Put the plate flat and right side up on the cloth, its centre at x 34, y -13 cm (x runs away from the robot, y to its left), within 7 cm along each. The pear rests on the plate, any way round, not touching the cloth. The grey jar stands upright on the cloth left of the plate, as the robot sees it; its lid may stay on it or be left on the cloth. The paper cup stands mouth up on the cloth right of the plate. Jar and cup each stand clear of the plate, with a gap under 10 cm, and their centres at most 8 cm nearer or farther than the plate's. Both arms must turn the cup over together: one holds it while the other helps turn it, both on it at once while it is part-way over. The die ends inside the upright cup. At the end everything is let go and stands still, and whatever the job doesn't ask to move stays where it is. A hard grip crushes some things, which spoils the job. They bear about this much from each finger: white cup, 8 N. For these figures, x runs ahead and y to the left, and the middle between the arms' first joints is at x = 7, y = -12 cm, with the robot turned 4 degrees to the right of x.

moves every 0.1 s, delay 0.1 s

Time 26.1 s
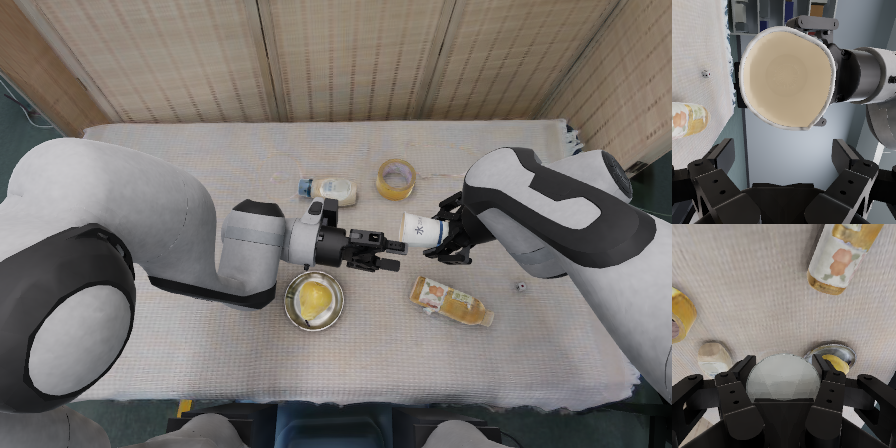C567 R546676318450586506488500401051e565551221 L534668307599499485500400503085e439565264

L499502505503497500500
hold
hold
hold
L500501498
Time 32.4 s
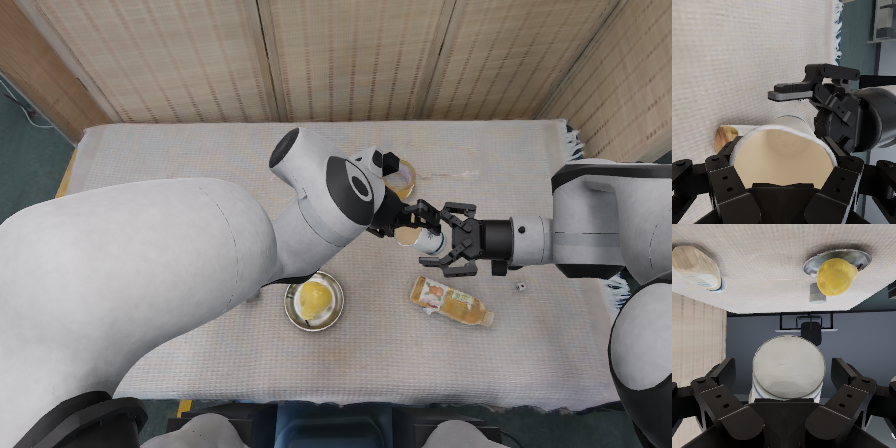C567 R544672318404526512488499401085e573558249 L543669318571569490569428492066e451556245

R575507495501497488460 L494505494503500508500
R572517494501494476460 L488513489505503515500
R564526493501491466463 L479527480507506524500
R556528494502490460479 L471537472508509530500
R553526493502490457494 L466544467509510533500
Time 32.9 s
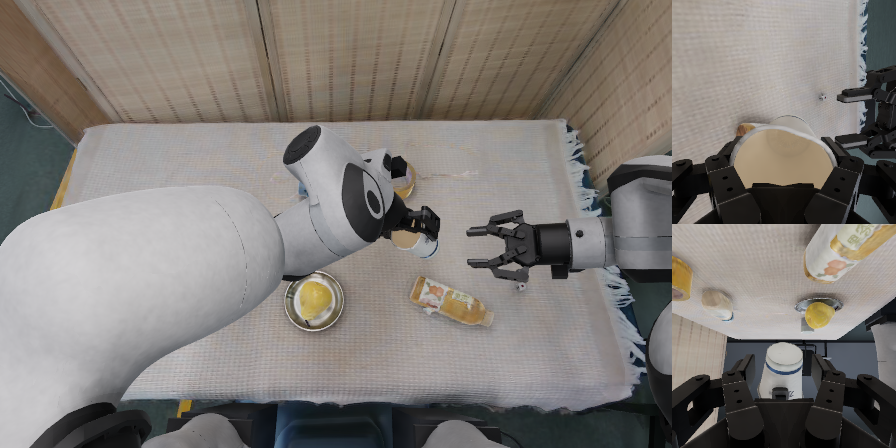C567 R568676314412546508493503400048e576557246 L540674317558581491580441485066e451556244

R553525492502491456500 L463546465510510534500
R551525489502491457500 L462547467510510534500
R550526486502491457500 L462548469509510534500
R550527485502491458500 L468550476507508527500
R549528485503491458500 L475552481504506521500
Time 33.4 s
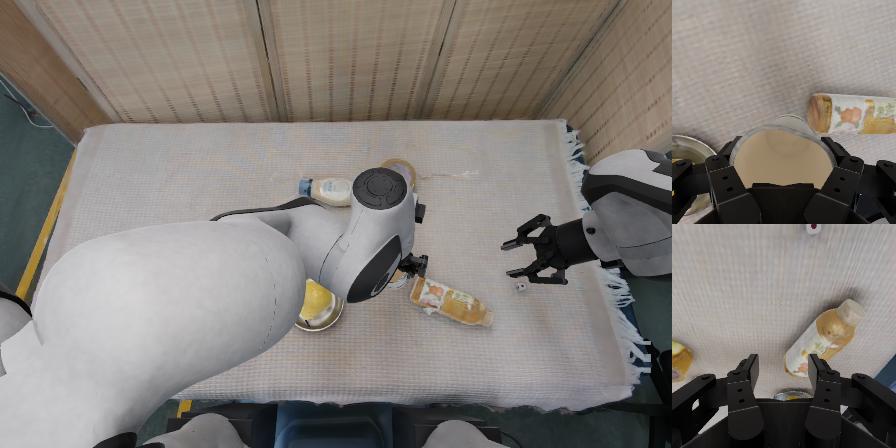C567 R593687309456590499510504401045e573553235 L528691305511599500594490466066e455557244

R545530487503491459500 L482553488500504512500
R541532489503491461500 L487552493498502506500
R526536492502494474500 L491544498497500503500
R515540495502496487500 L493537500497500501500
R510533498500498495500 L495527500
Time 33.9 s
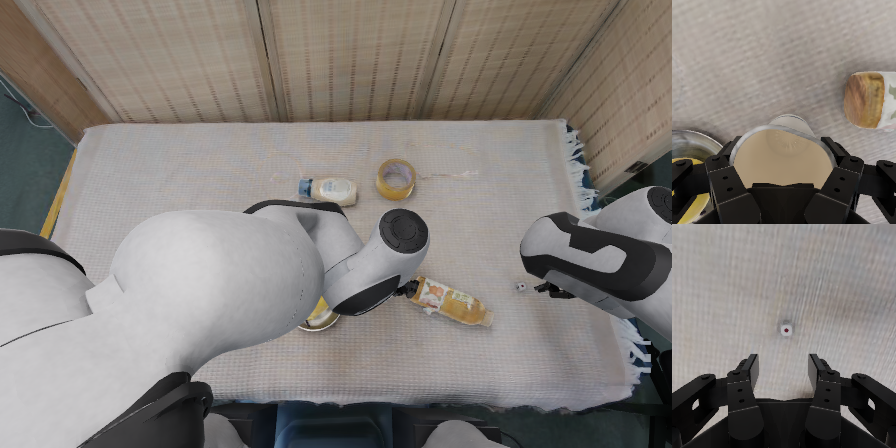C567 R606697305497600501520502402045e572553232 L524705301501600501593500463066e458560251

R511525501499498497500 L497520501
R510517503499498498500 L498514501
R508511505 L498511501
R507508506 L498509501
R507507506 L498509502
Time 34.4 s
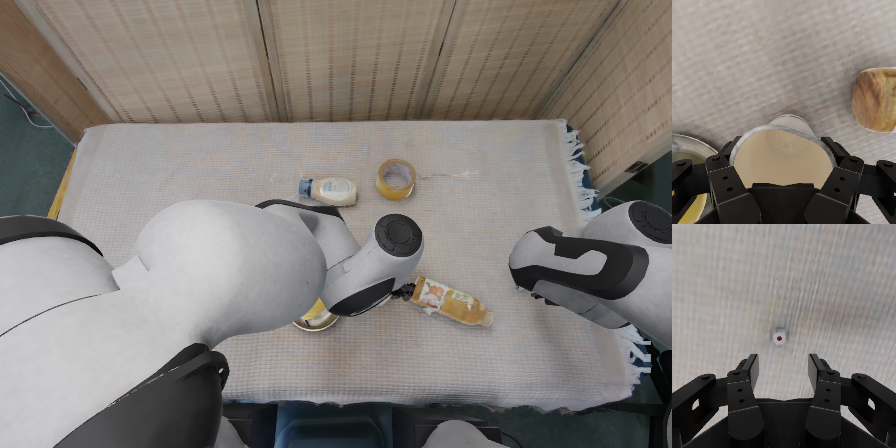C567 R608702304499600501520501402045e572554237 L524708301501600501593499462066e460562254

R506508506 L497509502
R505507505 L497509502
R503505504 L498509502
R502503502 L500507501
L501504501
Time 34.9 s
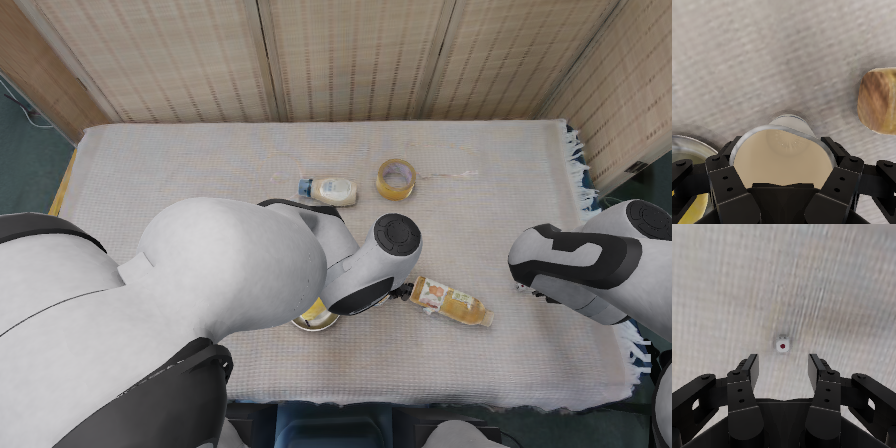C567 R609704305500600500521500402045e573555240 L523710301501600500593500463066e460563255

R499498500
R499497499
R498497499 L498501499
R498497499 L498501499
R498497499 L498501499
R498497499 L498501499
R498497499 L498501499
R498497499 L498500499
R498497499 L498501499
R498497499 L498500499
R498498499 L498500499
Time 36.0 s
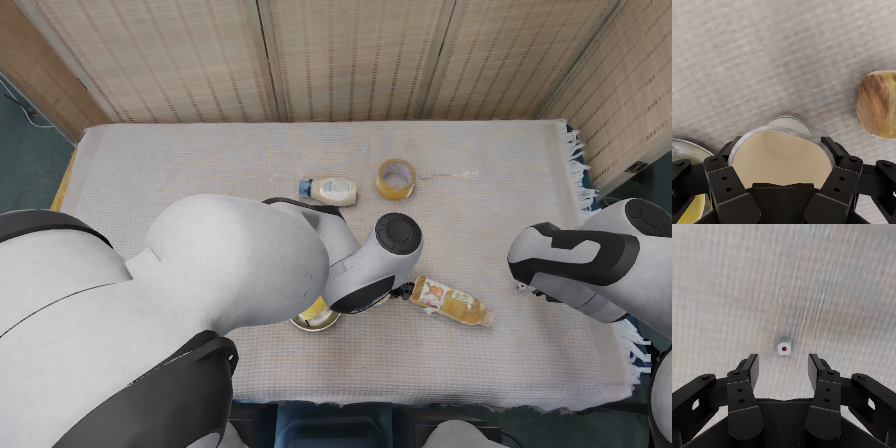C567 R610704306500600500521500402045e573555241 L524710302501600500593499463066e461563256

R498499498
R498500497
R498501497
R499501497
hold
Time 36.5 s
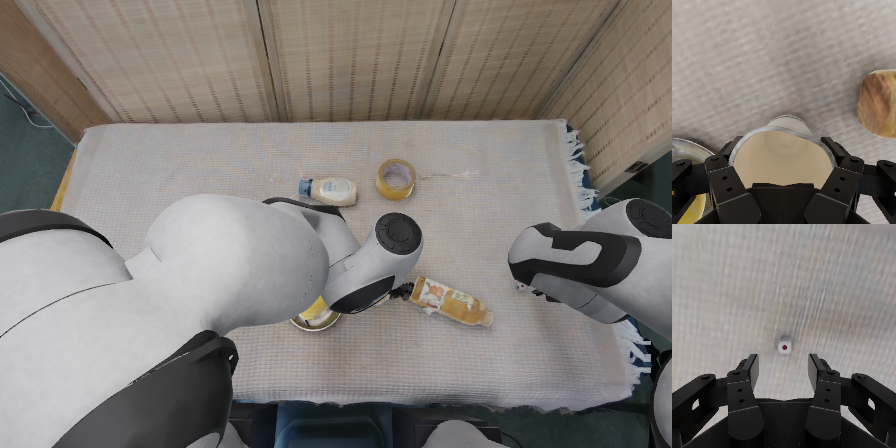C567 R609704305500600500521500402045e573555240 L524710301500600500593500463066e461563256

hold
hold
hold
R500509500 L499500500500500500519
R500519499 L499500500500500500519
R501528499 L500500500500500500519
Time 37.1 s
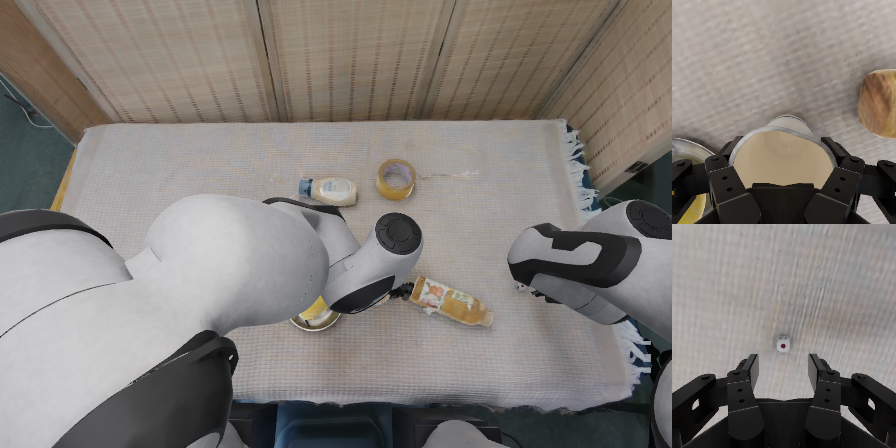C567 R609704305499600501520501402045e573555241 L523710301500600499593500463078e461563256

R502536500 L501499500500500500507
R504537501498499498500 L499490492
R506535502498499498500 L496481484
R507529503498499498500 L490471475
R507523505 L484460468
